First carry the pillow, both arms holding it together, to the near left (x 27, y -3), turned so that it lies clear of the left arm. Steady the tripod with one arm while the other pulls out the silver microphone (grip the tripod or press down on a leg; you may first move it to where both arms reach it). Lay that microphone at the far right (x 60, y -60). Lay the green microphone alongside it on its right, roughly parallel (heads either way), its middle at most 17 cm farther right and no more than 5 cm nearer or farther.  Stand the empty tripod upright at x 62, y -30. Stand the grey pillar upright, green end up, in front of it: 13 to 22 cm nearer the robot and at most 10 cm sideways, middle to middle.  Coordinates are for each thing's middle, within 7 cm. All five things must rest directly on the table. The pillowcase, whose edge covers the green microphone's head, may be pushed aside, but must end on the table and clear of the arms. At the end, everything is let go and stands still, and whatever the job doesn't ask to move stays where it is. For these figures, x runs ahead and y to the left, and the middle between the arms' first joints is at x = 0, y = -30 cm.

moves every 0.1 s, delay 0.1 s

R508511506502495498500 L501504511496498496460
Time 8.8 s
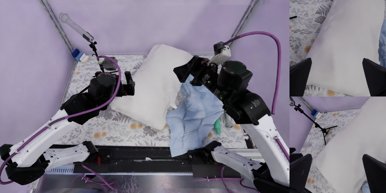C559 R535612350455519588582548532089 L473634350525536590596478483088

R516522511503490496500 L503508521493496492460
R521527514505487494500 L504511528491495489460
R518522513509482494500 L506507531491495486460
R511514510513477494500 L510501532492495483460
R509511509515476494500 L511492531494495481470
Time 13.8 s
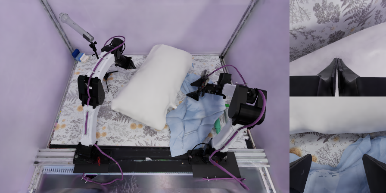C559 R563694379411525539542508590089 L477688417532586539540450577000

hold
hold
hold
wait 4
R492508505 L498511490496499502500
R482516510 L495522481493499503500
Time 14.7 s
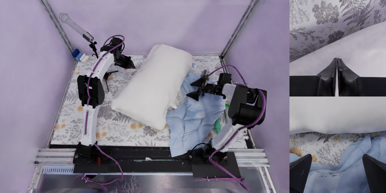C559 R563694379411525539542509590089 L476688417533586539541450576000

R481518511 L494526478492499503500
R481523511 L499525482495499502500
R485522512499504498500 L505513493
R487517513500504498500 L511501498506499500500
R487512512501503498500 L514491499507499500500
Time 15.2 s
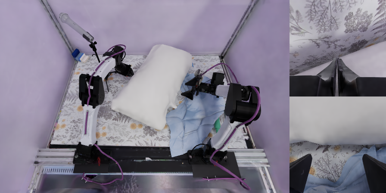C559 R554697383410523537540509591089 L474705409530592526542462583000

R484510512502503501500 L521481497507500497500
R482509512503503506500 L527476495506502494500
R482507511504503507500 L530476491504503493500
R482504511505502507500 L534476488503504492500
R485483506505503504500 L533461489505506492500
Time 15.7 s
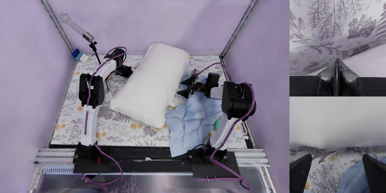C559 R550699387410517539541510591089 L475706410529591529541461583000

R487466501504505502500 L534445491506508491500
R487453497503507500500 L534428493509511490500
R488456499504506499500 L535428493509512489500
R491465502506504499500 L536439490508511489500
R491468500506505498500 L536435488509513488500
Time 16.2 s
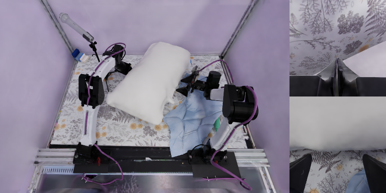C559 R548688386411515543545512589089 L474699412528590532542458580000

R492480500504505498500 L536439487508512488500
R492481500504504498500 L537440488508512488500
R490480497505506498500 L537436489510515487500
R488481492504509498500 L538431489512518486500
R489484493504508498500 L538434489512517485500
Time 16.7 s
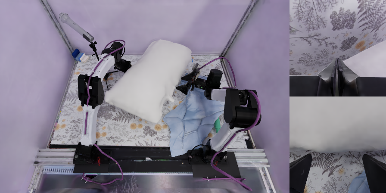C559 R546685384413516546548514586089 L474693414529589535546455576000

R487480492506510499500 L539435488513520484500
R486480491507512499500 L539436486514522484500
R488485493507511499500 L540438487513521485500
R493482501509508499500 L541439487512518485500
R498480509511505499500 L542443485510515486500
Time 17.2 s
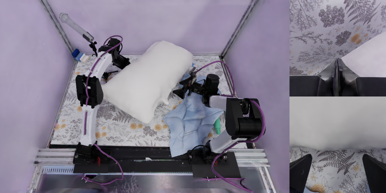C559 R542684377417520552555517581089 L473688416535585539552448567000

R493483502512509499500 L541446482511519485500
R487485493511513499500 L541444482513524485500
R480486484512517499500 L541439480516529484500
R485479493513515499500 L541441479514525484500
R486474496516516500500 L541440478515527485500
